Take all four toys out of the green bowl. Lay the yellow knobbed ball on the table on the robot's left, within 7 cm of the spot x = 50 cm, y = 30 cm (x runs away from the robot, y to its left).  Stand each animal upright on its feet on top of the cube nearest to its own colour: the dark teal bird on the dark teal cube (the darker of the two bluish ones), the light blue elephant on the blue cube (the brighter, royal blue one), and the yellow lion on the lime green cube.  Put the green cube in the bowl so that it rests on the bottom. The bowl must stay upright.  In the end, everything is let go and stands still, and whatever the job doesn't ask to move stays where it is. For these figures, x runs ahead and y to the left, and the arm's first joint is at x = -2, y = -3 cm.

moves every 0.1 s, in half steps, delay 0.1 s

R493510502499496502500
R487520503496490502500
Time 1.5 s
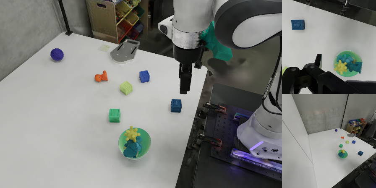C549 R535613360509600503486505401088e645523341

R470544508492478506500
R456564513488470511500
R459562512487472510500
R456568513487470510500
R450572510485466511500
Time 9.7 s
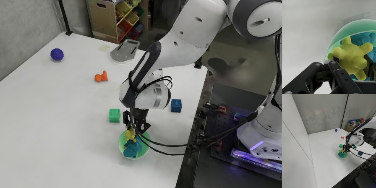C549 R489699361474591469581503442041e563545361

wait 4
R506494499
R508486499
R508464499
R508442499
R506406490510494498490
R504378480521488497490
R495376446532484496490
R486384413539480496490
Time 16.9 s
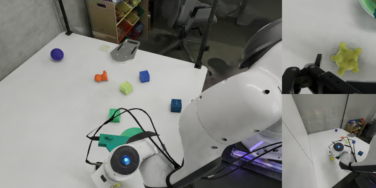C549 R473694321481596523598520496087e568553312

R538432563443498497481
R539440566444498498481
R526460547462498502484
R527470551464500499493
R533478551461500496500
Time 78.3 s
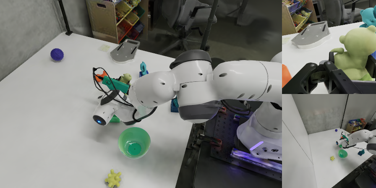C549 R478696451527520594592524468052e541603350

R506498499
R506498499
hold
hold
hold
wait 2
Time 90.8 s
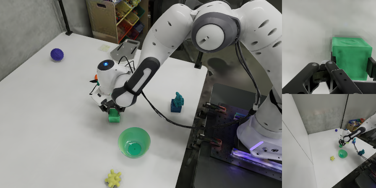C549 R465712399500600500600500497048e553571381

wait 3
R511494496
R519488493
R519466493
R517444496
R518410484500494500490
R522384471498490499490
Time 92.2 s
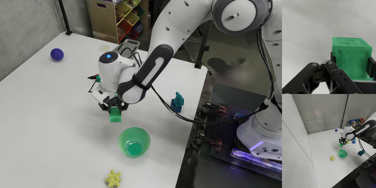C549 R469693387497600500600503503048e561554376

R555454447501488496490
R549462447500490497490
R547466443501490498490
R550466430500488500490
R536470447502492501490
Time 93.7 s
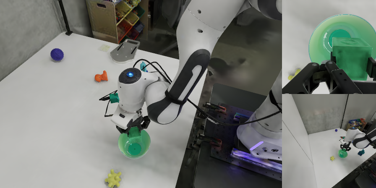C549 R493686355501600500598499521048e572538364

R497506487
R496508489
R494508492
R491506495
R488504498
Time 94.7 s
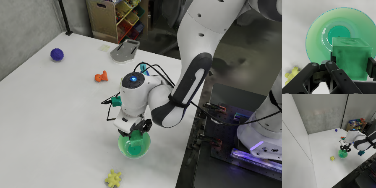C549 R494688353500600500598500522048e572538363

R490500499
R493500499
R496502499
hold
hold
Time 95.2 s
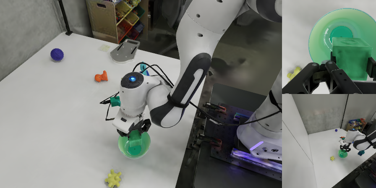C549 R493688353499600500598501522048e571538363

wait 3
R502510501
R502522504
R500550503
R499570502
R496580499
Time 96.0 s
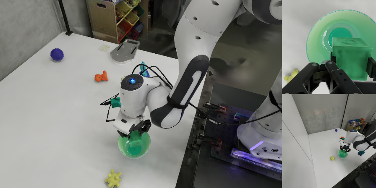C549 R493691354500600500597500523048e569540364

R494562498
R491552498
R491542498
R491536498
R493534496
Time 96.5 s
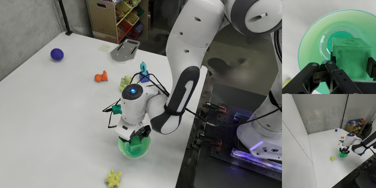C549 R494703354501600500597499523048e562547365

R494528498
R494524498
R494520498
R494518498
R494518498
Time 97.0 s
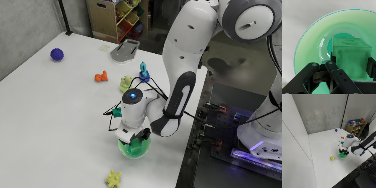C549 R493708354501600500597499523048e559551364

R496518499
R496512499
R496508499
R496502499
R494500498
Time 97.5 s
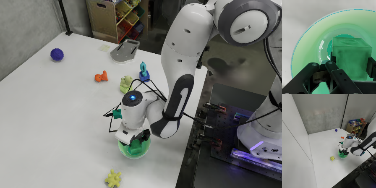C549 R493710354501600500597499523048e558553364

R497498497
R497498497
hold
hold
hold
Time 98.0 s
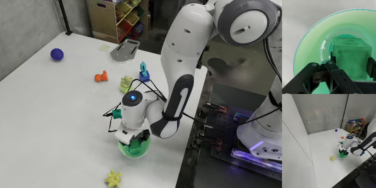C549 R493710354500600500597500522048e558553364

hold
hold
R503500500501500498522
R503500500501500498522
R503500500501500498522
R502500501501500498515
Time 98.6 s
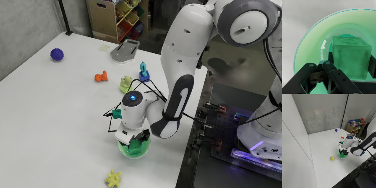C549 R493710353500600500598500522059e558553364

R502500501500500500507
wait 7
R506490499
R510480501
R508446499
R507412501
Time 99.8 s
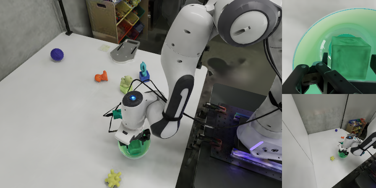C549 R493710353500600500598500522070e559552364

R504372501500500500517
R507348504501500496517
R513336503501500496515
R519336503501498496506
R524382502499496494500
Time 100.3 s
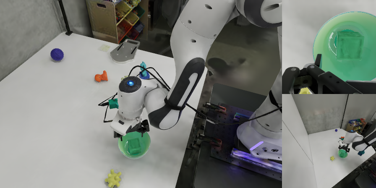C549 R490689353498600500598502521088e568541364

R528430500499496494500
R527470499498496493500
R524492496495498493500
R518498494495498493500
R514496496497498495500
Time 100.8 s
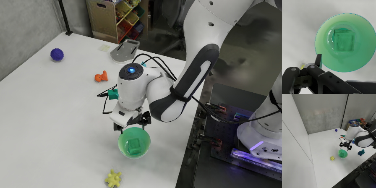C549 R491678354498600502598501521087e577534362

R508494496
R505492497
R501492498
R500492500
R499496502
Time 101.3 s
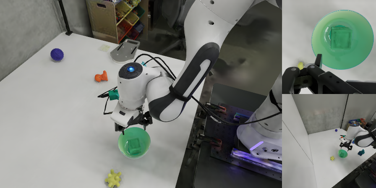C549 R493678353500600500598500522087e578533362

hold
hold
hold
hold
hold
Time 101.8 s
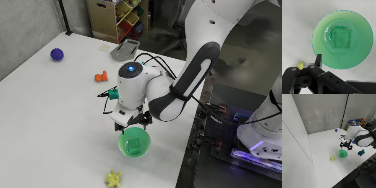C549 R493677353500600501598500522087e578533362

hold
hold
hold
hold
hold
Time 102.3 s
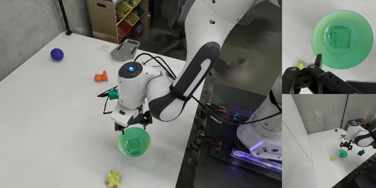C549 R493677353500600501598500522087e578533362

hold
hold
hold
hold
hold
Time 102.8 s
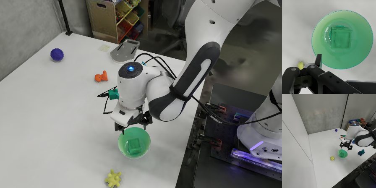C549 R493678353500600501598500522087e578533362

done
